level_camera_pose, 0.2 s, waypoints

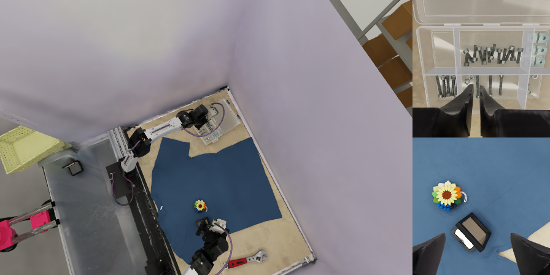R 26 1173 -190, 14 77 62, 94 9 -32, 89. L -24 1243 387, 44 85 28, 54 0 -84, 7. Camera 1313, 0 97 23, 100 0 0
R506793203514577562594509468089 L494811347544585528554500416007

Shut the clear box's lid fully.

L495802351544585528553500415018
